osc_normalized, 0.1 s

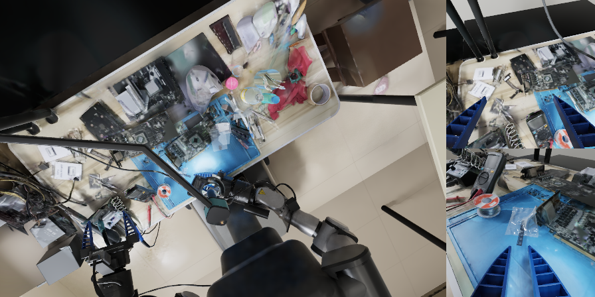R 218 55 17, 61 68 -40, 75 -67 0, 25. L 342 314 262, 78 -23 -59, -27 -96 2, 102. Camera 582 -104 1003, -30 0 -95, -49 -86 15

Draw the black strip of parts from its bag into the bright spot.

[0.010, 0.006, 0.000, 0.000, 0.000, 0.000, 0.53, 0.000, 0.000, 0.000, 0.000, 0.000, 0.000, -1.00]
